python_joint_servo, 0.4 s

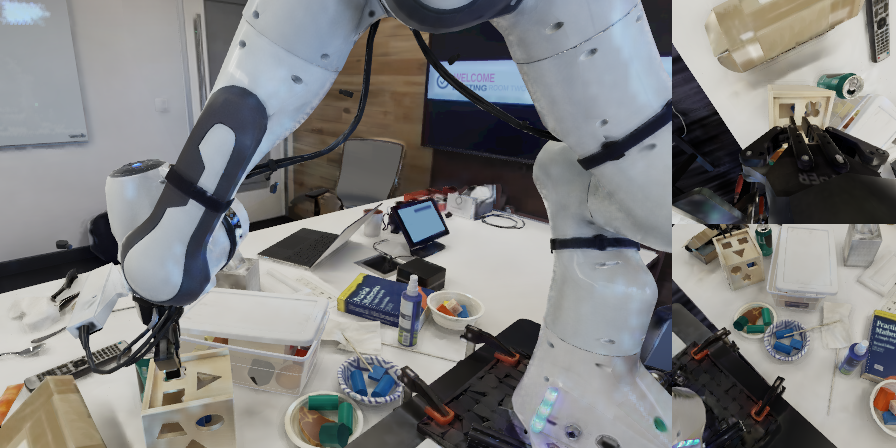R joints 59 37 -19 -116 9 152 151, 475 368 182, 10 -7 -99, 90 -43 12, 18. Camera -105 556 632, 69 -65 -33, -68 -74 3
arm.servo_j([1.023, 0.647, -0.325, -2.031, 0.154, 2.661, 2.628])
arm.gripper.move(0.018)

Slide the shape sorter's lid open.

arm.servo_j([1.019, 0.658, -0.325, -2.027, 0.173, 2.688, 2.592])
